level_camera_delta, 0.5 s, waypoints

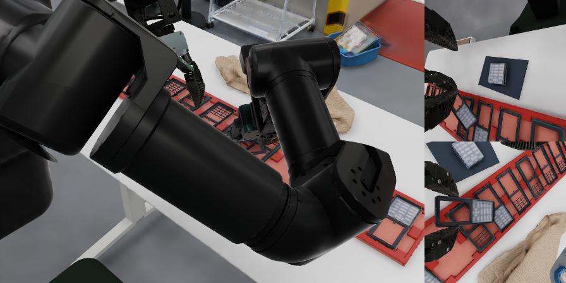R 82 698 762, -6 88 47, 98 -2 18, 54. L -51 624 775, 31 83 -46, 61 20 76, 71. Camera 763, 0 67 74, 100 0 0

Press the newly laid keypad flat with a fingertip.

R540509485512559494486 L503474479473507474501
